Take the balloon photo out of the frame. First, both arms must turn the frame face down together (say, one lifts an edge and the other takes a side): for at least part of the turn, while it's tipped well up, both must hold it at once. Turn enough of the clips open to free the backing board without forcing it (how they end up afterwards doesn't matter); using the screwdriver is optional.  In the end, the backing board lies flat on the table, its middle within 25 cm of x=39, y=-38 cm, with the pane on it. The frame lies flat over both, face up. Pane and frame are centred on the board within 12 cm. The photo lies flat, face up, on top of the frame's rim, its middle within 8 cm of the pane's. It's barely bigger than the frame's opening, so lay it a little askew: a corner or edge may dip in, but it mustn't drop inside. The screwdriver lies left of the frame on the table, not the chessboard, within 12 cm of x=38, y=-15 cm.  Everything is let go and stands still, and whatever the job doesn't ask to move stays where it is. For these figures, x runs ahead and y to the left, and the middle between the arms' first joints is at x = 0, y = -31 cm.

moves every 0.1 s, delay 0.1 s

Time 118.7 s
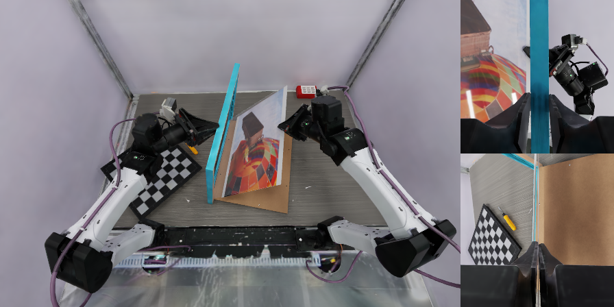C561 R546646357468552580576564489001 L486632347580510559514401498020

R542519475493491500499 L499505501
R539521476493490501499 L499505501
R538521476493489502499 L499505501
R536519476494489502499 L499505501
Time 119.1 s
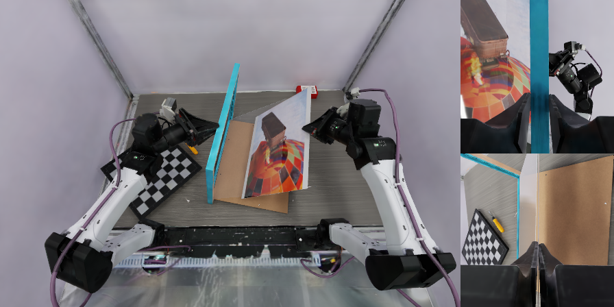C561 R563647354471553580578562487001 L486632347580510559514401498020

R534518476495489503499 L497509503499498503490
R533518476495489504499 L496513504498497504490
R532518477495489506499 L498519506497494508490
R532518478495489507499 L500525508496492513490
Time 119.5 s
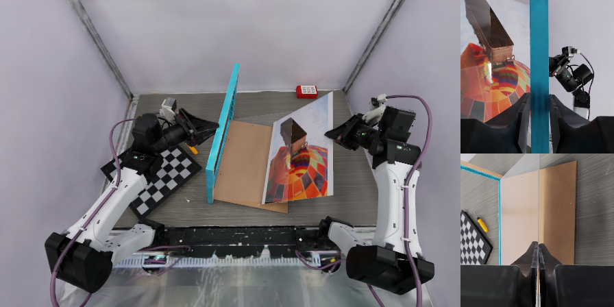C561 R584651349473555579579559485001 L487633346580510559515401497020

R531515479494490507499 L511527506498491518490
R531510479494492508499 L520529506499491522490
R533505480493495506499 L532529503500491526490
R536503481491499506499 L538528501502492527490
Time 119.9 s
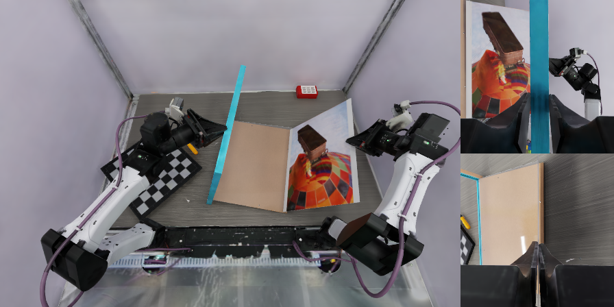C561 R602653345476559577581556482001 L498634343577521560530405494020

R532490488492500499499 L541530500503493528490
R529478495494500492499 L540532501503493527490
R510471500496498489499 L537536502503492527490
R497473500496498488499 L535531505504490525490
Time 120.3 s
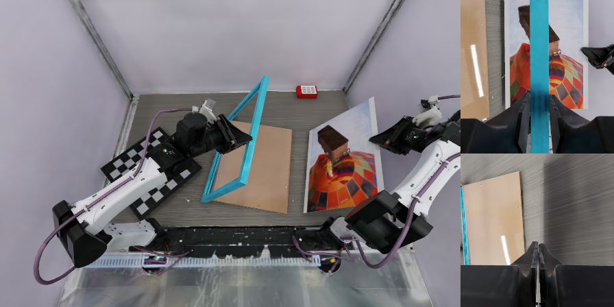C561 R614644345485561578587545481001 L515643339573538557553416487020

R486487499495497494499 L534527506504489522490
R482496499494497498499 L537517507505489517490
R485503496494499502499 L538507507507489513490
R488506495494500503499 L538504508508489511490
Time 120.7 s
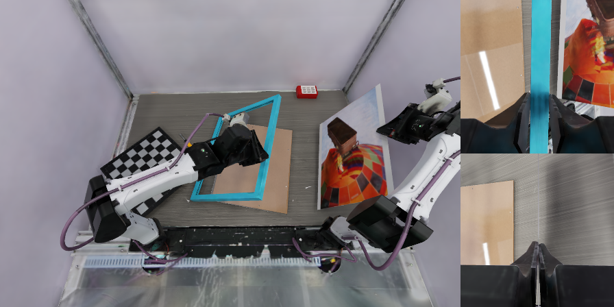C561 R612639347490563577592535484001 L527662334557560556578440484020

R490507495495500505499 L537503508509490510490
R490507495495500505499 L538503508510491509490
R489506496496500506499 L537504508511492508490
R489506496496500506499 L538505508512492507490
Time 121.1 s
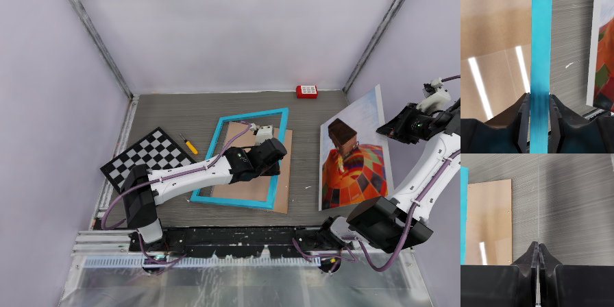C561 R612639346491564577592534483001 L537676331540572557591464481020

R490505496496500505499 L540504510513493505490
R493504497497500504499 L541503512514493504490
R496503498498500503499 L541504512514494503490
R499502499 L541507512515494503490
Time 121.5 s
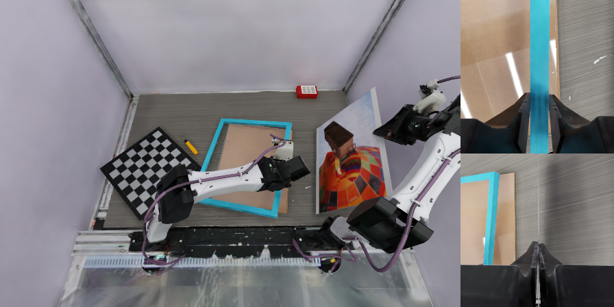C561 R610640345488566574591537483001 L544692328524577559596488476020

L539508512514494501490
L537508512514494500490
L534504513514494497490
L532501513513495495490
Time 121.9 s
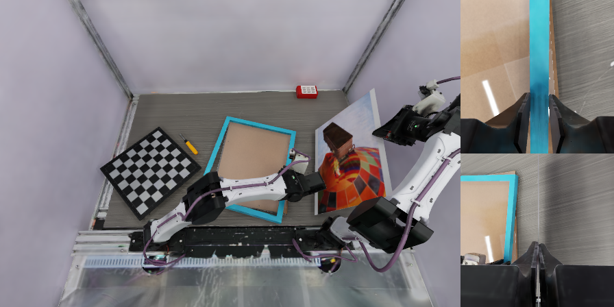C561 R609640345488566574591537482001 L552705327513575565596507474020

L528499511511495494490
L526499510509496493490
L524501510507495492490
L522503510506494490490
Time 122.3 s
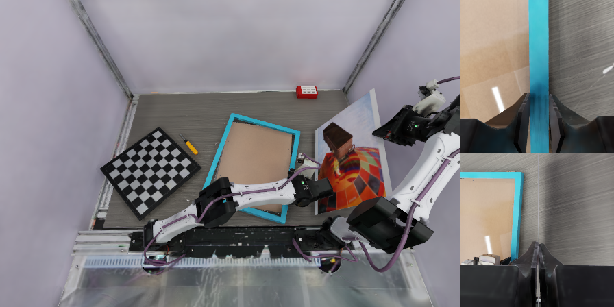C561 R609640345488566574591537482001 L554706327510573568595513472020

L521503510505494489490
L520503510505493488490
L514505509504493490490
L509506507503493493490
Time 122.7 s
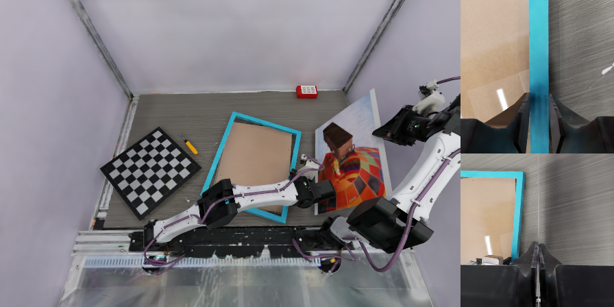C561 R609640345488566574591537482001 L555706327509572569595515471020

L519495510504493487518
L530483513505493481518
L540456516508493470517
L551422518512493458500
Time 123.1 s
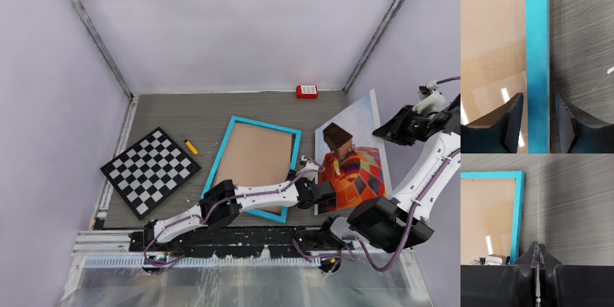C561 R609640345487566574591537482001 L554710327507573568594518471037

L523425506507494466500
L488436493501496479500
L467421497495495481540
L465408507491493478540
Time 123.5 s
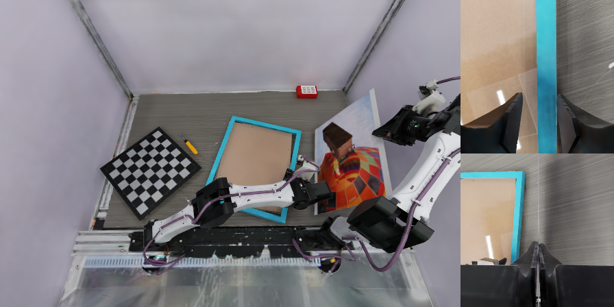C561 R609640345487566574591538482001 L545700323510574566594514469062

L452411516489492478531
L435424522489491482505
L415444522489492488500
L413455517490494490500
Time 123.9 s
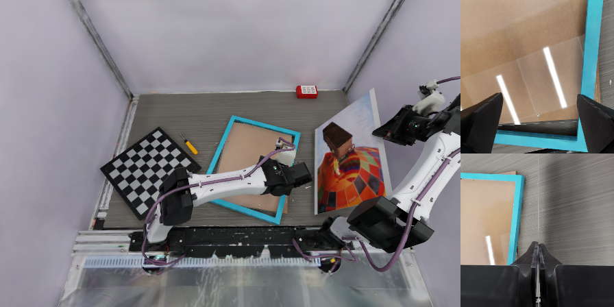C561 R609640345487566574591538483001 L523684326509581557595510472079

L415463513491497490500
L417465512492499490500
L418467512493500490500
L419469513495501490500
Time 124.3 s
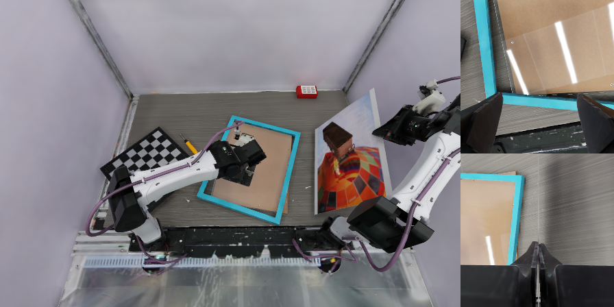C561 R609640345487566574591538483001 L489678327504589545595511471079

L419472514497500490500
L419474516498500490500
L425475520501497489500
L430477523504495489500
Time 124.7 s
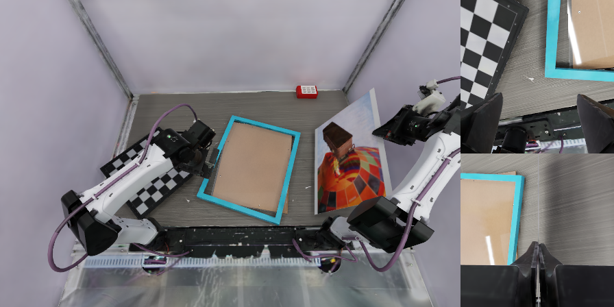C561 R609640345487566574591538483001 L458672329503594534596507472079

L444480524507493490500
L453482525509492491500
L471483525511493492500
L483482525513493492500
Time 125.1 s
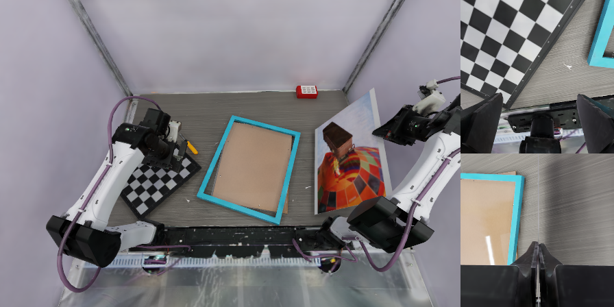C561 R609640345487566574591538483001 L437671330502596529598504479079

L495482525515494493500
L501481525515494493500
L504481525515494493500
L504481525516493493500
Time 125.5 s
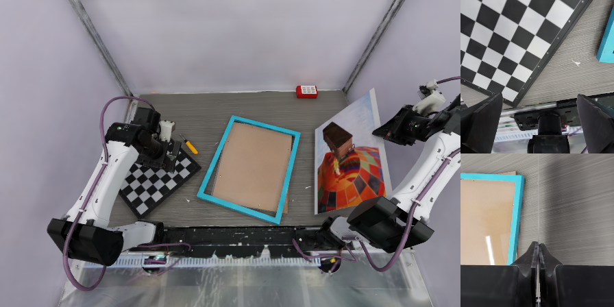C561 R609640345487566574591538483001 L436671330503596528597503477079

L504481525516492493500
L504481526516492493500
L504482526516492494500
L505483525514493495500
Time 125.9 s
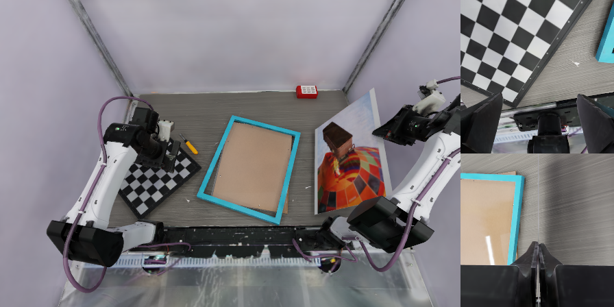C561 R609640345487566574591538483001 L436669332505594533598502480079

L505487522512495496500
L504492517508496497500
L503497511505498498500
L501499506503499499500
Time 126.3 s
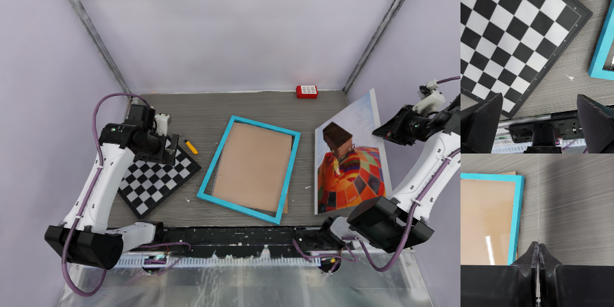C561 R609640345487566574591538483001 L437666336506591540599500484079

L500500503
hold
L499501499
L499502498
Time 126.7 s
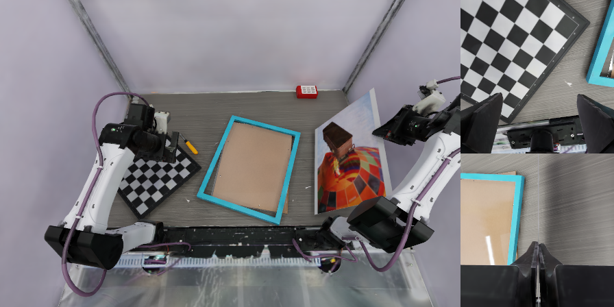C561 R609640345487566574591538483001 L437666337507590542599500485079

L499502498
L499502498
L500502498
L500502498
L500502498
L500502498
R490498495498500507499 L500502498
R481495489495499514499 L500502498
R491478500502499514499 L500502498
R504459512510501511499 L500502498
R502465518514502511499 L500502498
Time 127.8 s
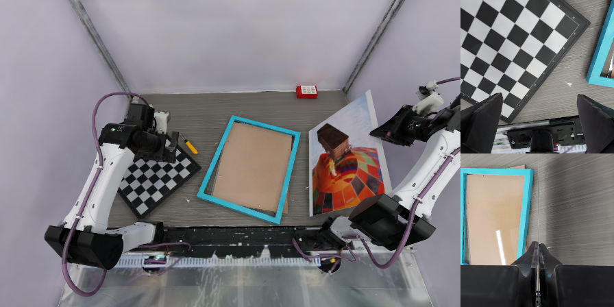C561 R609635347481562576587547484001 L437666337507590542599500485079

R489480517513502514499 L500502498
R466500515510499518499 L500501498
R452507515509497520499 L499501498
R438507517509495519499 L499501498
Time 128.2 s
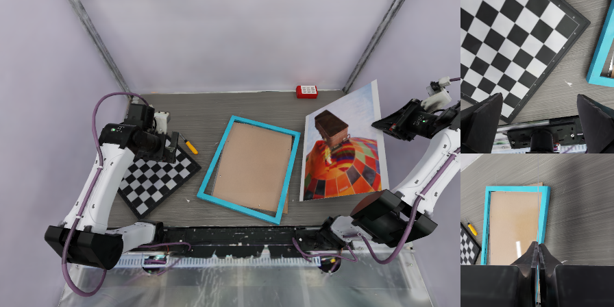C561 R600639351471553579577562487001 L437666337507591542599500485079

R433504519509494519499
R434504521508495518499
R436506523508496517499
R438507524508497516499
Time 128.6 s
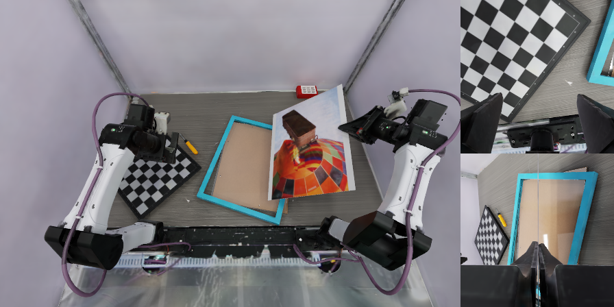C561 R577646354453544577565576496001 L437666336507591541599500485079

R440507525509498514499
R442507525510499513499
R444508525512499512499
R454518521510500510499
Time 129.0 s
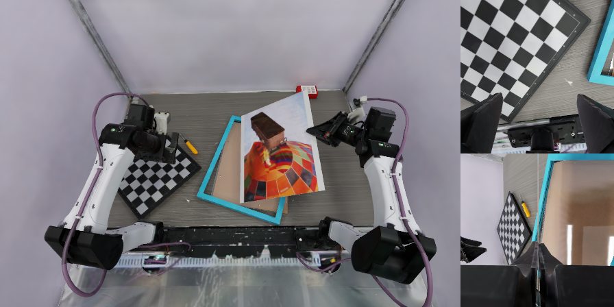C561 R555656357439535571553585503001 L437666336507591541599500484079

R464525518509500509499
R481532514504503506499
R492537511499504505499
R499528508498505502499
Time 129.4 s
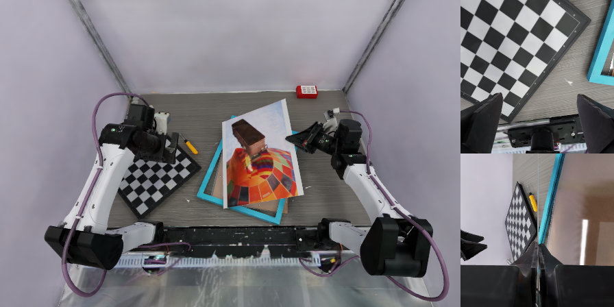C561 R547671357435534568547588501001 L437666336507591541599500484079

R502518507499505501499
R502505507502504500499
R502499507503504500499
R502497507503503499499
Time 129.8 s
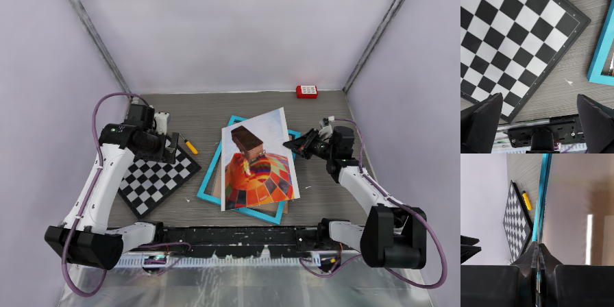C561 R547674357436534569546589499001 L437666336507591541599500484079

R502498507502503499499
R501493508505502499529
R500489510509501498529
R504490511513501498524
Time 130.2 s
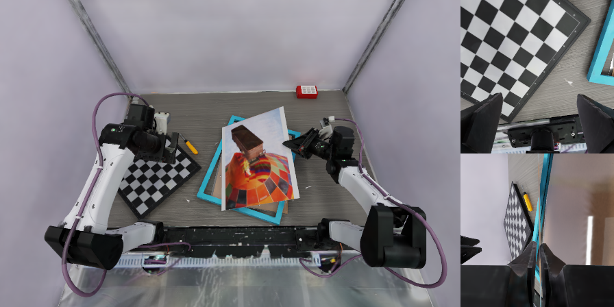C561 R547673358436532569546589501028 L437666336507591541599500484079

R507494512515501498500
R512511511513501498500
R517524510512501497500
R518536508508502497500
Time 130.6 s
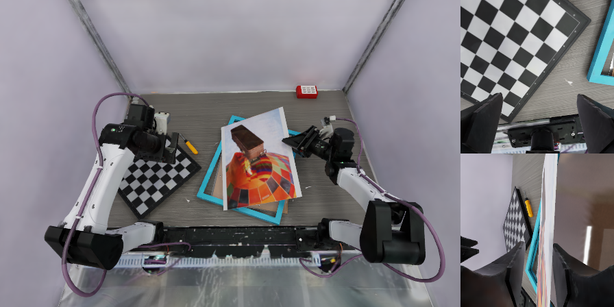C561 R550679360437528572546589506029 L437666336507591541599500484079

R515540506507501497500
R509541502503500498500
R506542499499500499500
R502535493497497499500
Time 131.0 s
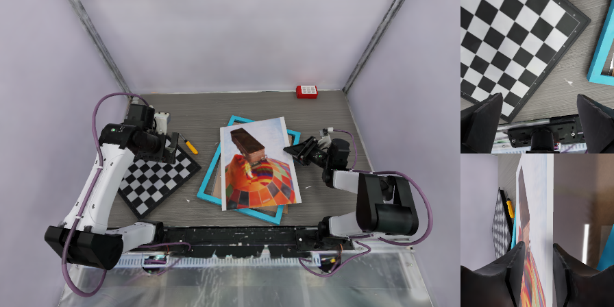C561 R552697358438533571545589499029 L437666336507591541599500484079

R499528489496495499500
R507514492499495499500
R516505496501497499500
R524501498502498499500
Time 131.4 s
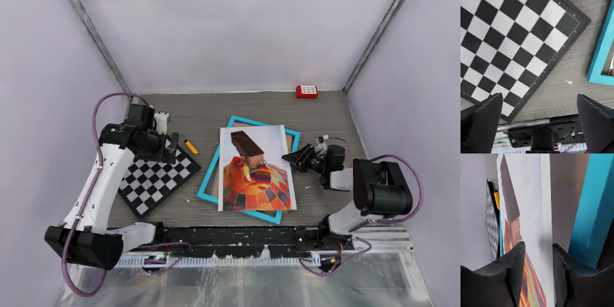C561 R554702356436535568545589496029 L437666336507591541599500484079

R526501498
R527509495500496494500
R530519492498496489500
R537508487495497483540
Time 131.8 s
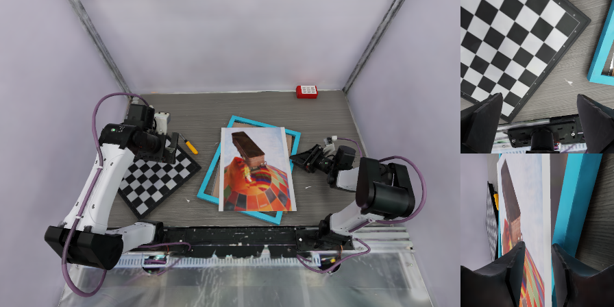C561 R562701356435534568546589500029 L437666336507591541599500484079

R544497482492498477540
R544478477489500476539
R536459475491498478513
R528454480494499481508
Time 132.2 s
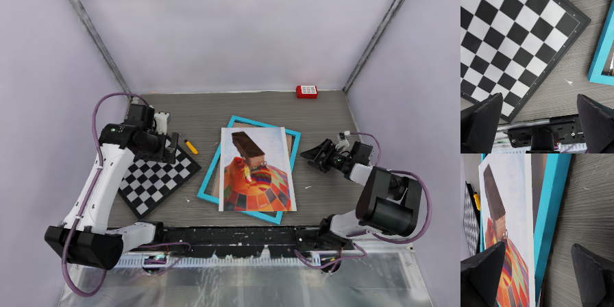C561 R577691355446547570566576499079 L437666336507591541599500484079

R524457485497500483500
R518468490499501487500
R516475495501501490500
R511487496500501493500
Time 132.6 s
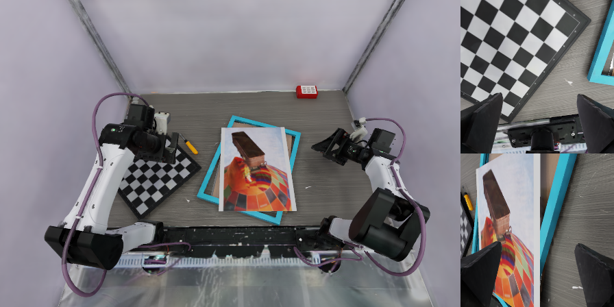C561 R582680354452552571574568501080 L437666336507591541599500484079

R507493497499501495500
R505496498499500496500
R505495499500500496500
R505494499500500496500
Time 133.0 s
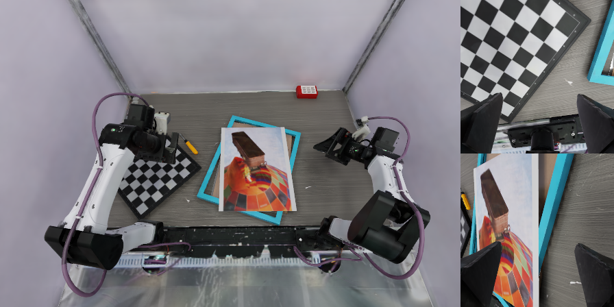C561 R582680353452553570574567500080 L437666336507591541599500484079

R505494500501501497500
R505495500501501497500
R503497500
R502498500
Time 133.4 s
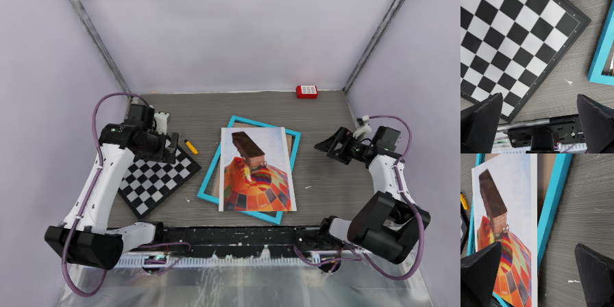C561 R583679353454554571576565500080 L437666336507591541599500484079

R501498500
hold
hold
hold
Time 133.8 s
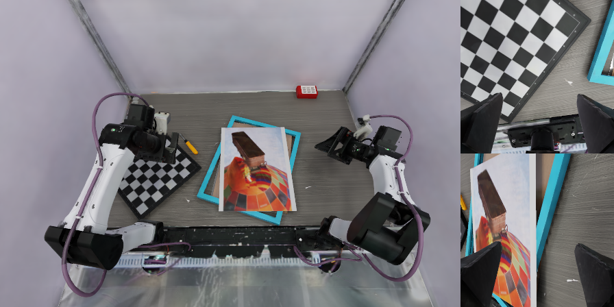C561 R583679353454554571576565500080 L437666336507591541599500484079

hold
hold
hold
hold
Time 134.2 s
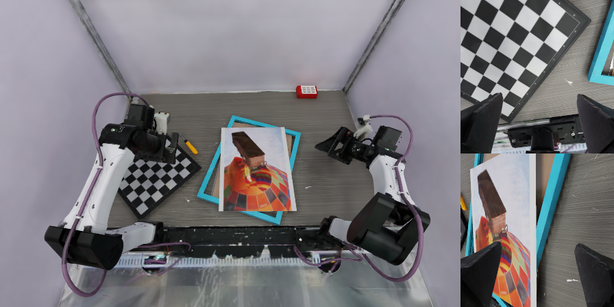C561 R583679353455554571576565500080 L437666336507591541599500484079

hold
hold
hold
hold
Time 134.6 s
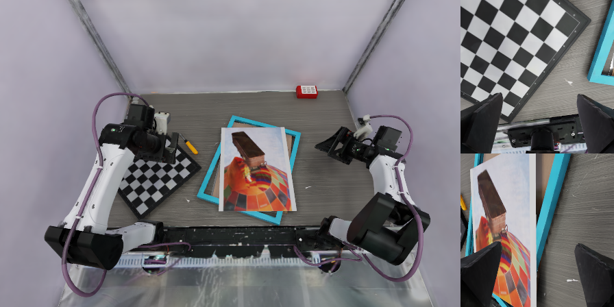C561 R583679353455554571576565500080 L437666336507591541599500484079

hold
hold
hold
hold
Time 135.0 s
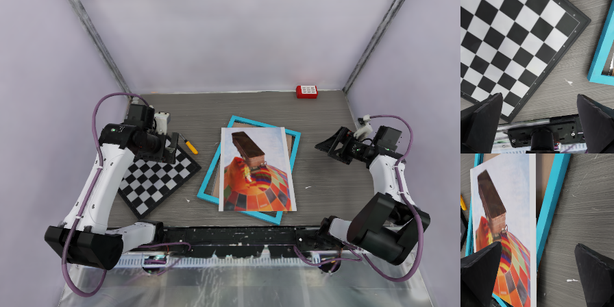C561 R583679353455554571576565500080 L437666336507591541599500484079

done
